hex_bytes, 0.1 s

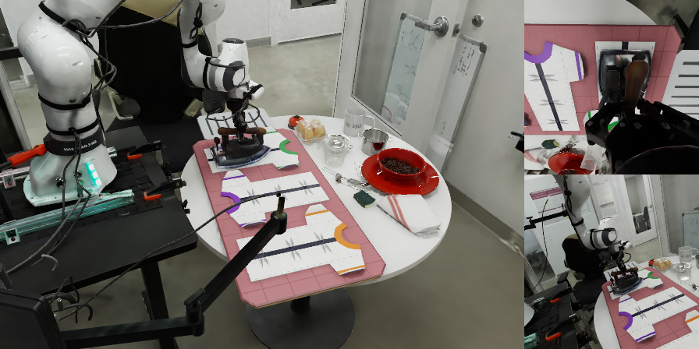R -74 788 1304, 3 100 2, -30 -1 95, 26. Camera 894, 0 59 81, 100 0 0

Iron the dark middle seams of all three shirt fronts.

7A37F98007FE8037F9FFC
